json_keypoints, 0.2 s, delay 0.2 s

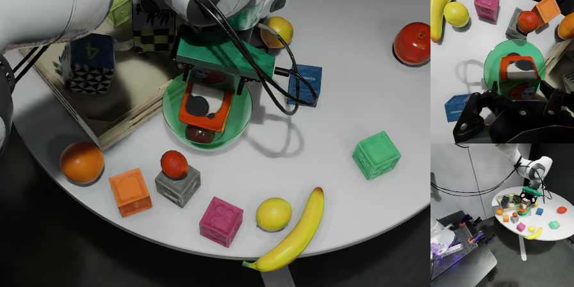R 670 -138 115, -20 8 -98, -28 95 14, 84. Camera 172 -415 1003, 40 22 -89, 48 -88 0
{"arm": {"points": [694.1, -148.3, 232.3, 684.7, -187.5, 107.9, 655.2, -89.0, 122.5]}}

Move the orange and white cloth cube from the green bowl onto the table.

{"arm": {"points": [690.3, -145.9, 212.7, 681.3, -185.3, 88.3, 651.7, -86.8, 102.6]}}
